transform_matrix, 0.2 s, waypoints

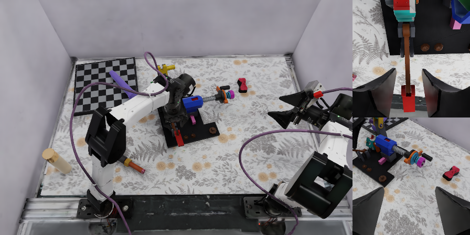R 301 -320 234, 64 77 -9, 77 -64 -1, 79. L 296 44 117, 20 1 -98, 25 -97 4, 43. Camera -181 24 963, 51 2 -86, 0 -100 -2
right matrix: 0.059 0.769 0.637 0.301 0.062 -0.640 0.766 -0.320 0.996 -0.005 -0.085 0.234; gripper: 0.079
left matrix: 0.948 0.249 0.196 0.296 0.251 -0.968 0.013 0.044 0.193 0.037 -0.980 0.117; gripper: 0.043

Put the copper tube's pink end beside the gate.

right matrix: 0.057 0.769 0.637 0.301 0.063 -0.640 0.766 -0.320 0.996 -0.003 -0.085 0.234; gripper: 0.080
left matrix: 0.958 0.250 0.139 0.289 0.248 -0.968 0.029 0.043 0.142 0.007 -0.990 0.104; gripper: 0.042
